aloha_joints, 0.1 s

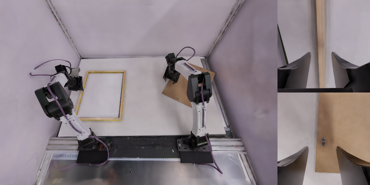R joints 13 131 106 -51 12 37, 466 -209 40, 30 -15 -94, -42 -91 1, 56. L joints 27 111 79 -35 11 25, 382 480 62, 44 -1 -90, 0 -100 1, 43. Camera -120 10 856, 51 3 -86, 1 -100 -3
[0.477, 1.938, 1.379, -0.608, 0.201, 0.436, 0.49, 0.225, 2.281, 1.858, -0.889, 0.210, 0.643, 0.65]

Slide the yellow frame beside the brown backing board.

[0.476, 1.936, 1.382, -0.603, 0.199, 0.435, 0.50, 0.226, 2.278, 1.855, -0.884, 0.206, 0.640, 0.65]
